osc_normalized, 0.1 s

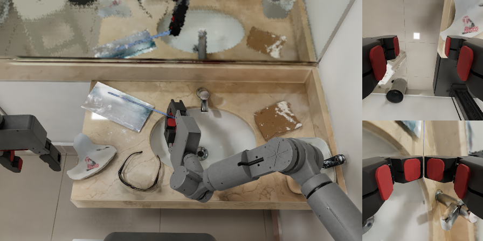R 639 16 32, 84 24 -49, 54 -20 82, 1. L 384 436 130, 0 1 -100, 0 -100 -1, 106. Camera -12 -25 1155, 48 0 -88, 1 -100 1

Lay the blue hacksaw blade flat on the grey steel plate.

[-0.021, 0.044, 0.002, 0.026, 0.013, 0.033, 1.00, 0.000, 0.000, 0.000, 0.000, 0.000, 0.000, -1.00]
